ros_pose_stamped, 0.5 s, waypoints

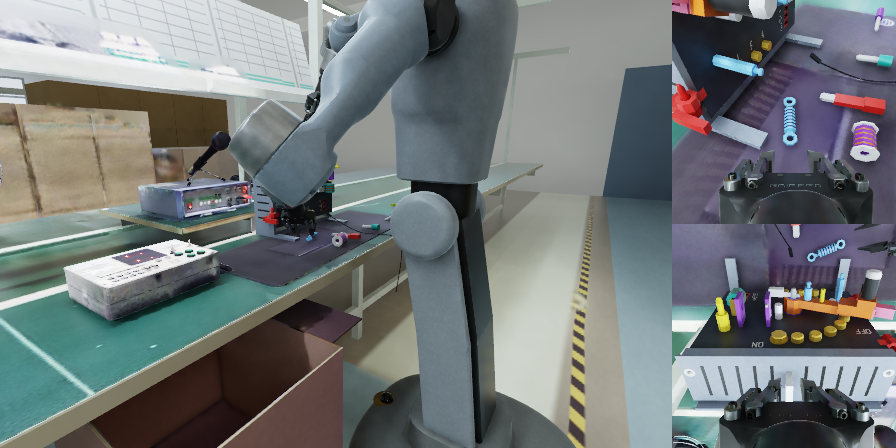R 495 -102 335, 51 1 -86, -3 100 0, 22. L 379 51 32, 30 -64 -71, -91 -42 -1, 39. Camera -273 801 309, 57 -79 -24, -81 -59 0
right_pose: {position: {x: 0.4950, y: -0.1015, z: 0.3350}, orientation: {x: -0.015, y: 0.964, z: 0.004, w: 0.265}}
right_gripper: {position: 0.0219}
left_pose: {position: {x: 0.3789, y: 0.0506, z: 0.0323}, orientation: {x: 0.779, y: -0.497, z: 0.324, w: 0.202}}
left_gripper: {position: 0.0386}

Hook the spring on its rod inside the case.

right_pose: {position: {x: 0.4948, y: -0.1015, z: 0.3348}, orientation: {x: -0.015, y: 0.964, z: 0.004, w: 0.265}}
right_gripper: {position: 0.0227}
left_pose: {position: {x: 0.3939, y: 0.0184, z: 0.0112}, orientation: {x: 0.778, y: -0.492, z: 0.328, w: 0.210}}
left_gripper: {position: 0.0000}
